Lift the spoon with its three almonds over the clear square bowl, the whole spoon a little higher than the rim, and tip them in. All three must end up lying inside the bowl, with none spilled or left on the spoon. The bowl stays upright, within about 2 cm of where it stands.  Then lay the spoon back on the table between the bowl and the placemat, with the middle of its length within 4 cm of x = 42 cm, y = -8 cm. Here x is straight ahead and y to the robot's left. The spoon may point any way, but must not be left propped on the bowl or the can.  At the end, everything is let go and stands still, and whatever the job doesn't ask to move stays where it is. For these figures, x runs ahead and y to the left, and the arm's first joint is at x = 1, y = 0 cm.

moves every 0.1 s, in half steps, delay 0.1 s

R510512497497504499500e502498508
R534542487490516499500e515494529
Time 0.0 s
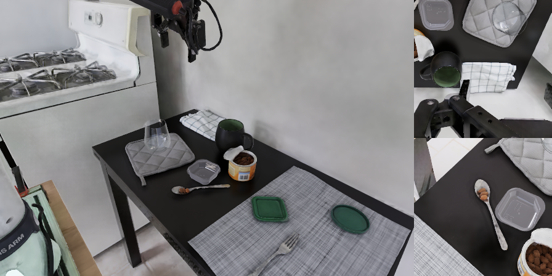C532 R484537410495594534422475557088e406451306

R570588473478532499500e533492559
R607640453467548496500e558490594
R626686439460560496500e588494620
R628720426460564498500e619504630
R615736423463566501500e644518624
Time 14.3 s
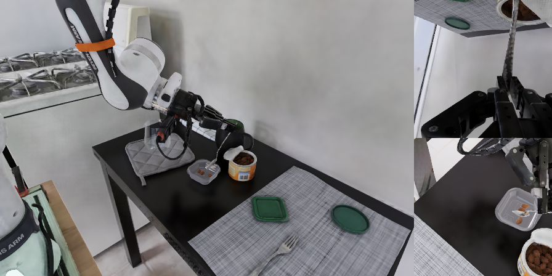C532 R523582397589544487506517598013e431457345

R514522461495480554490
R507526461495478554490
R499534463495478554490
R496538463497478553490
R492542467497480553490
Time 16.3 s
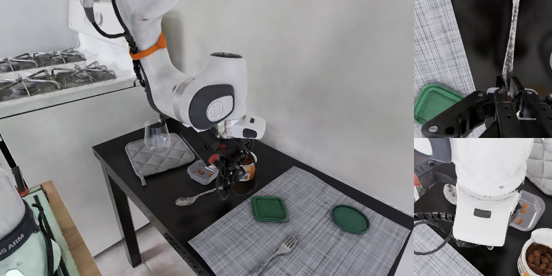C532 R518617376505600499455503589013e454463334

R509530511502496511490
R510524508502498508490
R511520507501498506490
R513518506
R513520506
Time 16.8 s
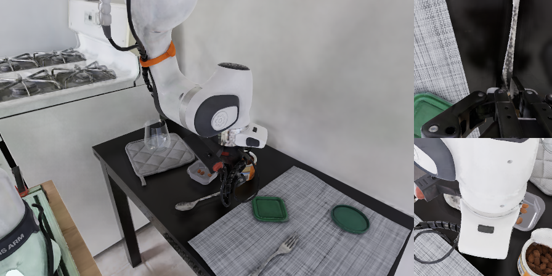C532 R517621376501600499453501588013e459466334

R513516506
R512510505
R515506505
R515502505
R515500505
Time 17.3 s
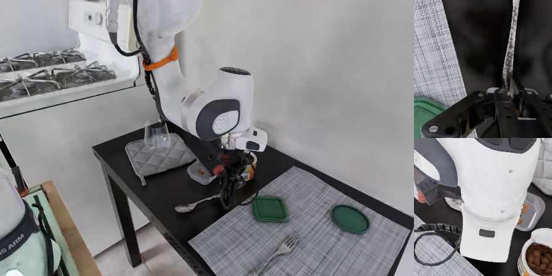C532 R517623377500600499453501588013e461468335

R514500503
R511500503
R507502500
R504502500
hold
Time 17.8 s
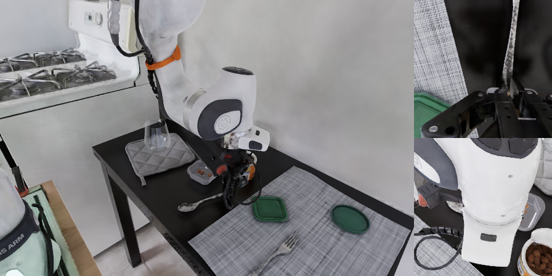C532 R519623377500600500453500588013e461468335

hold
hold
hold
hold
hold
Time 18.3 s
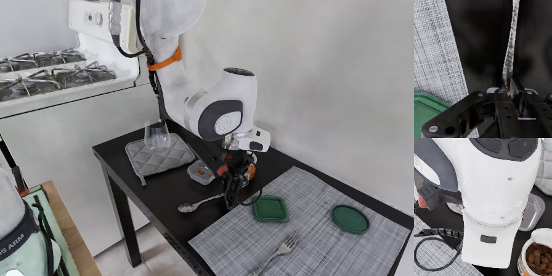C532 R519624377500600500453500588013e461468335

hold
R501498497500502500515
R501498497500502500515
R499498498500500500515
R500498500500500500507
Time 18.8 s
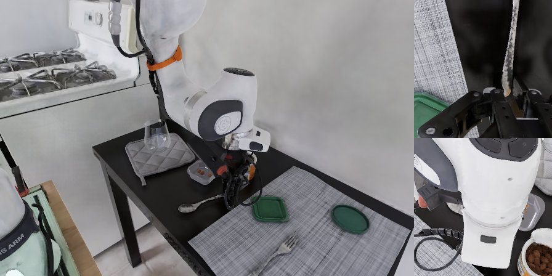C532 R519624377500600500453500588028e461468335

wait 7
R497484499
R497468499
R491432496
R484400493
R468374482502500499540
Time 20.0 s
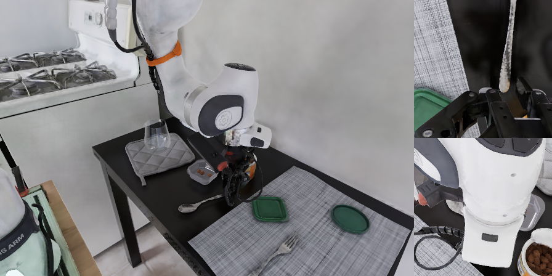C532 R519618378499600500454500589028e456465334

R451360469501498497540
R431366457501498497540
R418378449499498498540
R424408450498498497539
R436434454498498497530
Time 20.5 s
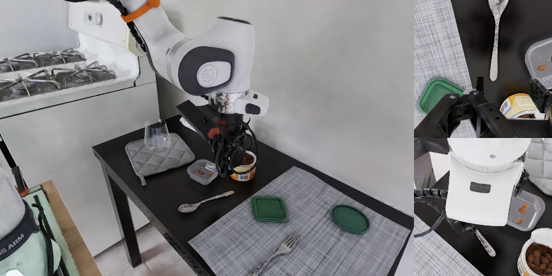C532 R511595374498600500453499588067e438455328

R456464466500500496521
R474484476501500497511
R485496483
R493500488
R498502492
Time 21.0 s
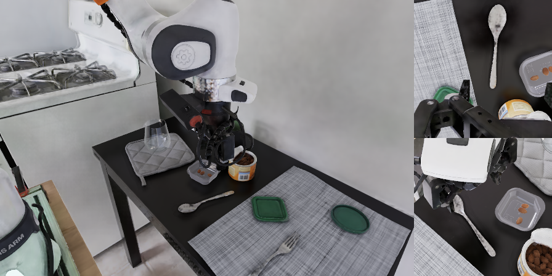C532 R506591371499600500453500589088e426451326

R498500492
R499500494
hold
hold
hold
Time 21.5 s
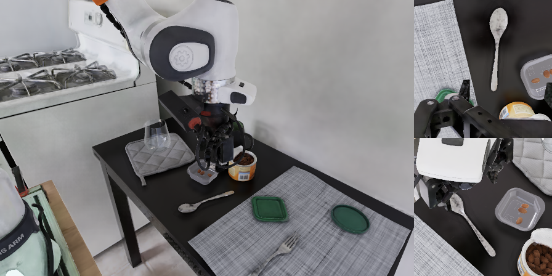C532 R505591370499600500453500588088e426451325

hold
R504500502
R504502502
R504502502
hold
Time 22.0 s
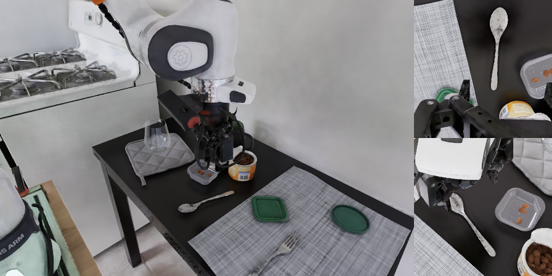C532 R505591370500600500453500588088e425451325

hold
hold
hold
hold
hold
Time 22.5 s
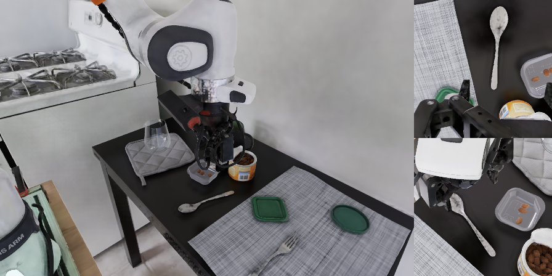C532 R505591370500600500453500588088e425451325

hold
hold
hold
hold
hold
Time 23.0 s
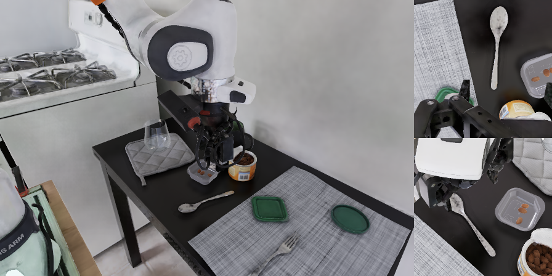C532 R505591370500600500453500588088e425451325

hold
hold
hold
hold
hold
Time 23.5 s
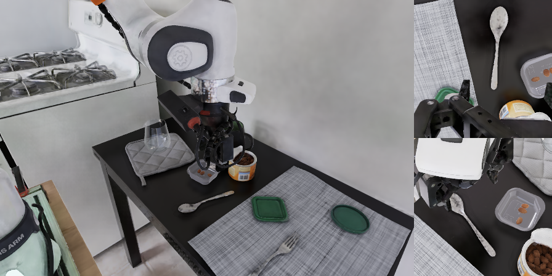C532 R505591370500600500453500588088e425451325

done
